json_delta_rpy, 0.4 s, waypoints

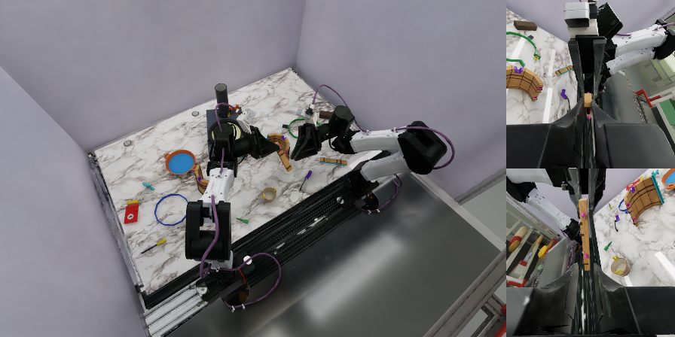R 180 -96 206, 10 99 4, 78 -5 -62, 24. L 221 -34 254, -10 -99 -4, -78 5 62, 10. Camera -183 311 940, 45 -29 -85, -54 -84 0

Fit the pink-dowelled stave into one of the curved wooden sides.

{"right": {"position": {"x": 56.5, "y": -19.3, "z": 72.0}, "rotation": {"roll": -4.0, "pitch": 2.6, "yaw": -15.3}}, "left": {"position": {"x": 15.4, "y": -33.9, "z": -70.5}, "rotation": {"roll": 4.1, "pitch": -16.4, "yaw": 8.0}, "grip": 0.00}}
